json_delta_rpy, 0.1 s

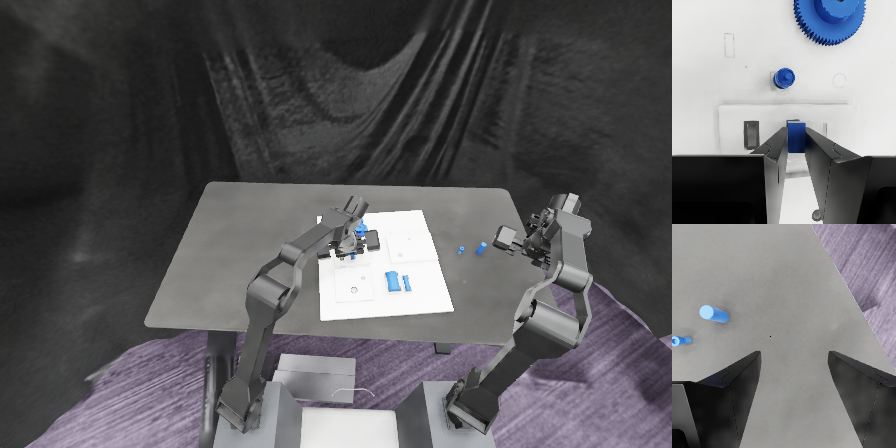R 358 -485 120, 28 -19 -94, -55 -84 0, 50. L 430 -8 42, 26 -16 -95, 7 -98 19, 9. Camera -90 22 844, 62 2 -78, 0 -100 -2

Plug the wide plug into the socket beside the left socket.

{"right": {"grip": 0.58}, "left": {"position": {"x": 0.0, "y": -1.6, "z": -0.3}, "rotation": {"roll": 1.8, "pitch": -0.8, "yaw": -0.1}, "grip": 0.04}}
